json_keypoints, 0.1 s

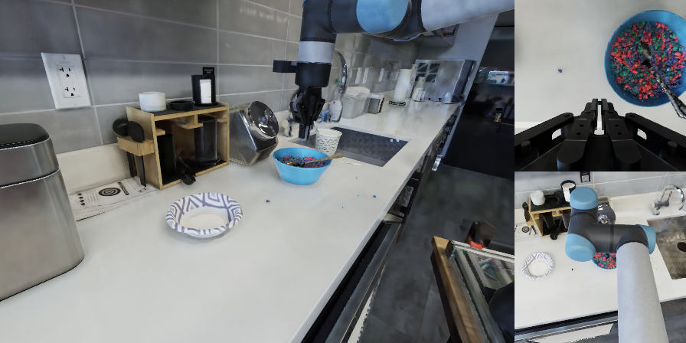R 495 -117 323, 0 0 -100, -27 -96 0, 5. Camera 363 477 476, 36 -84 -41, -91 -41 5
{"arm": {"points": [494.5, -116.9, 442.7, 498.3, -104.7, 322.7, 491.7, -128.5, 322.6]}}

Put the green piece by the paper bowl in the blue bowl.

{"arm": {"points": [492.8, -170.5, 368.5, 495.8, -160.3, 248.5, 490.5, -179.6, 248.4]}}
